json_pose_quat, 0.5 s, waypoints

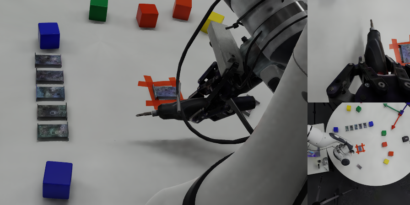R 426 -116 88, 6 49 -87, 99 -10 1, 43. Camera -121 205 701, 65 -27 -71, -19 -96 20
{"arm": {"position": [0.426, -0.116, 0.088], "rotation": [0.169, -0.716, -0.649, -0.193], "gripper": 0.043}}

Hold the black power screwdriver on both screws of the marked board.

{"arm": {"position": [0.489, -0.091, 0.150], "rotation": [-0.070, -0.728, -0.680, 0.053], "gripper": 0.003}}
